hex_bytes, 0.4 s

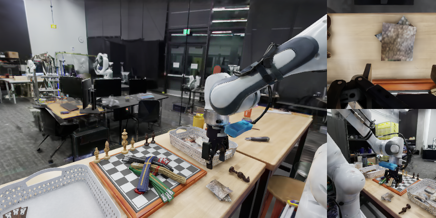R 224 345 537, 10 99 -14, -75 -1 -66, 84. Camera 443, 1 24 97, 100 -6 0

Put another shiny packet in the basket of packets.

7EC7F67ED800800800000
